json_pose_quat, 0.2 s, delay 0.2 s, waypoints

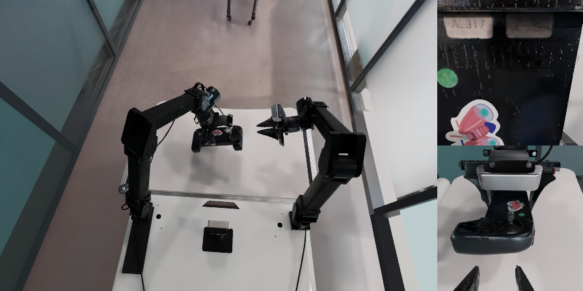R 311 -138 160, -1 94 -35, 100 -2 -8, 27. L 314 43 80, -9 -30 -95, -100 3 8, 79. Camera -174 5 920, 47 2 -88, 6 -100 1
{"right": {"position": [0.311, -0.138, 0.160], "rotation": [0.422, -0.600, -0.560, -0.385], "gripper": 0.027}, "left": {"position": [0.314, 0.043, 0.080], "rotation": [0.137, 0.690, -0.706, 0.077], "gripper": 0.079}}

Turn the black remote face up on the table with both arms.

{"right": {"position": [0.317, -0.124, 0.118], "rotation": [0.430, -0.608, -0.554, -0.372], "gripper": 0.026}, "left": {"position": [0.308, 0.052, 0.032], "rotation": [0.055, 0.703, -0.708, -0.043], "gripper": 0.038}}
